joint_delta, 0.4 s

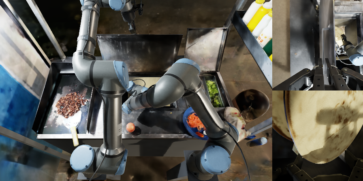R joints -39 -139 -99 -59 78 32, 456 -38 64, -11 -49 -87, 40 -82 41, 88. L joints -93 -135 -25 -115 75 86, 734 71 567, -9 -26 -96, -100 0 9, 9. Camera -114 38 1181, 55 3 -83, 2 -100 -2

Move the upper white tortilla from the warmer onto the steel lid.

R518539466515447477500 L500500500500500500499
